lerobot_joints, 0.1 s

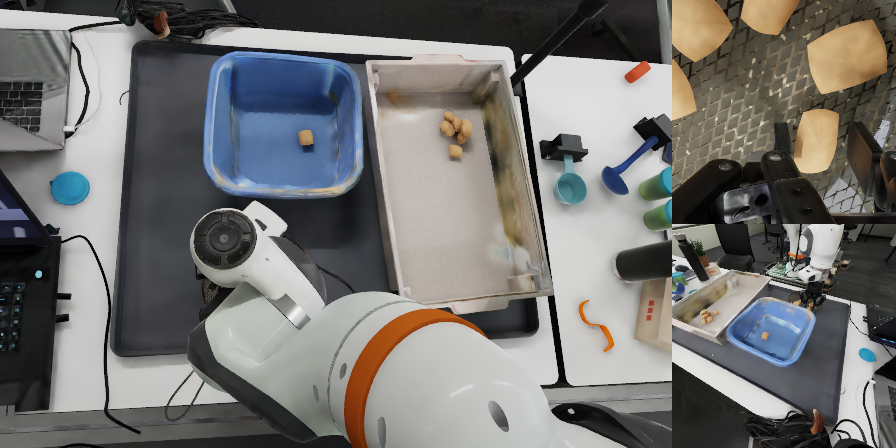R joints 1 15 27 -143 -21 156 38, 406 243 24, 0 0 -100, -11 99 0, 35. Camera 299 200 855, 23 -16 -96, -3 -99 16
{"j1.pos": 0.8, "j2.pos": 14.8, "j3.pos": 27.2, "j4.pos": -142.6, "j5.pos": -21.1, "j6.pos": 156.3, "j7.pos": 38.5, "grip.pos": 40}

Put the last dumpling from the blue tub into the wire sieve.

{"j1.pos": -3.3, "j2.pos": 7.8, "j3.pos": 32.2, "j4.pos": -142.6, "j5.pos": -11.9, "j6.pos": 150.6, "j7.pos": 30.6, "grip.pos": 41}
